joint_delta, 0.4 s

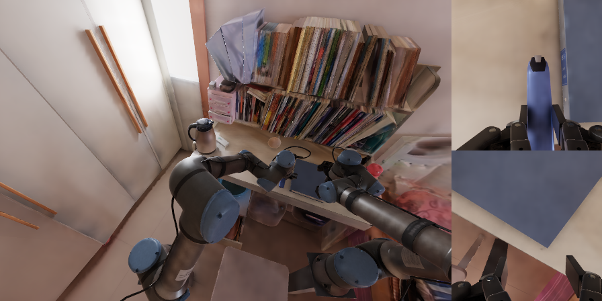R joints -72 -75 -137 -60 86 2, 340 -434 92, -2 -7 -100, 25 -97 7, 62. L joints -135 -123 -92 -32 93 -26, 442 -232 94, 31 -25 -92, -35 -93 13, 27. Camera -122 73 941, 67 4 -75, 5 -100 0

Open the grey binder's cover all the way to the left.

R495483481536502494501 L494484502513503494473
